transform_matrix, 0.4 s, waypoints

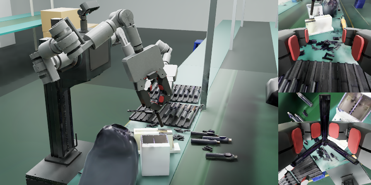R 544 -294 253, 32 11 -94, -57 -77 -28, 3. L 427 23 169, 8 -91 -41, -100 -5 -8, 106. Camera 935 -1681 852, -32 88 -34, 94 34 0
right matrix: 0.754 -0.573 0.321 0.544 -0.631 -0.768 0.109 -0.294 0.184 -0.285 -0.941 0.253; gripper: 0.003
left matrix: -0.049 -0.995 0.081 0.427 -0.411 -0.054 -0.910 0.023 0.910 -0.078 -0.406 0.169; gripper: 0.106

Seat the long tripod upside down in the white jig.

right matrix: 0.754 -0.573 0.320 0.545 -0.631 -0.767 0.114 -0.294 0.181 -0.288 -0.940 0.251; gripper: 0.000
left matrix: -0.048 -0.996 0.075 0.427 -0.410 -0.049 -0.911 0.023 0.911 -0.075 -0.406 0.168
